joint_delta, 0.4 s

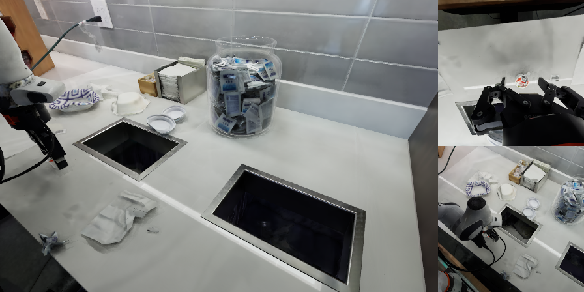R joints -3 -13 6 -167 3 155 1, 339 10 19, 0 1 -100, 4 100 0, 88. Camera 245 -575 381, 64 46 -61, 58 -82 -1

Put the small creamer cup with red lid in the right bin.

R499500500499498502499460
